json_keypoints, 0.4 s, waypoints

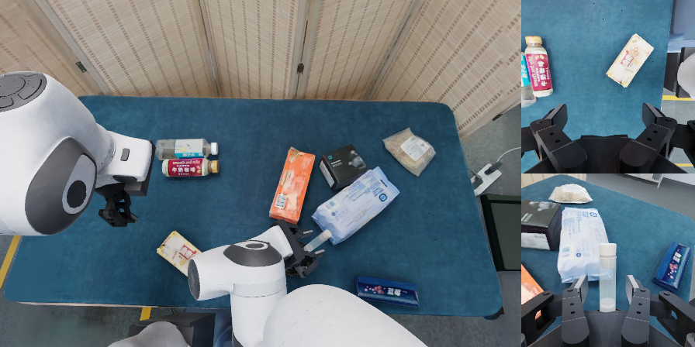R 265 -137 135, 30 -74 -60, -89 -45 11, 45. L 324 250 301, -3 0 -100, -100 0 3, 85. Camera 142 -19 868, 39 2 -92, 2 -100 -1
{"right": {"points": [228.8, -47.7, 206.3, 293.9, -122.3, 131.1, 236.6, -151.3, 138.0]}, "left": {"points": [328.4, 249.7, 421.3, 272.0, 249.7, 303.1, 376.9, 249.9, 299.6]}}

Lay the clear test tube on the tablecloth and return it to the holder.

{"right": {"points": [228.0, -51.2, 202.1, 293.0, -123.4, 124.5, 235.5, -153.0, 131.1]}}
